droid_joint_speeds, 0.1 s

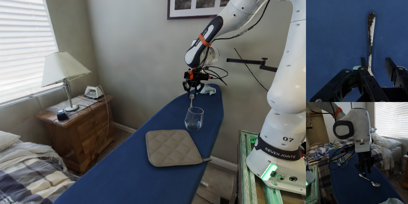R joints -28 7 -12 -136 1 146 38, 394 -336 46, 5 -4 -100, 98 20 4, 35. Camera 206 586 435, 42 -80 -43, -89 -45 -2

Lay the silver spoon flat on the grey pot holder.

[-0.01, 0.00, 0.01, 0.00, 0.00, 0.00, 0.00, 0.59]
